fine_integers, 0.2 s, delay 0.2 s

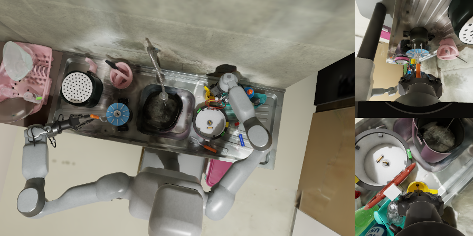R 575 -154 43, -8 14 -99, 64 76 6, 4. L 279 473 273, 47 -79 -39, 86 51 -1, 18. Camera 263 3 1490, 8 2 -100, 20 -98 0
57462,-15382,4252,-10308,-28370,-1562,430,27883,47344,27259,9959,17724,-6755,1784

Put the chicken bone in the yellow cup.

57462,-15381,4252,-10340,-28374,-1544,2228,27885,47343,27263,9959,17745,-6738,424
